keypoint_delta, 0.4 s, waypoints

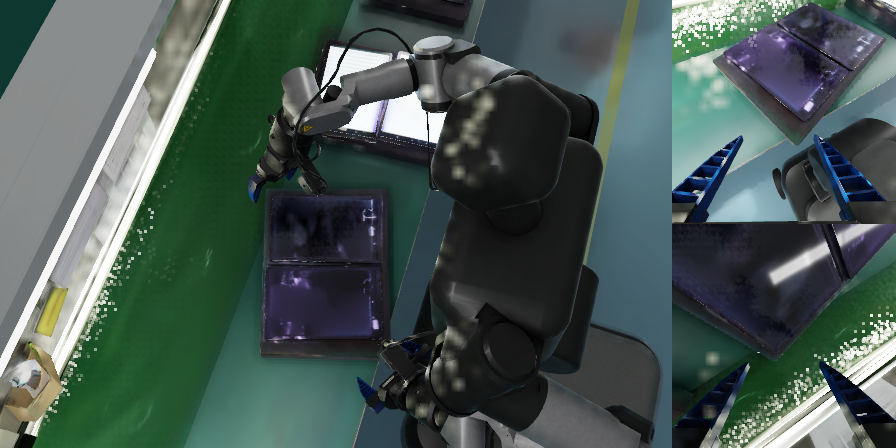R -143 1476 691, -28 94 -19, -65 -33 -68, 102. L 92 1491 296, -48 71 52, 72 -2 69, 102. Camera 1561, 0 93 38, 100 0 0

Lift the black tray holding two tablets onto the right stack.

R466532471561474560547554555 L503524522513489509509506515
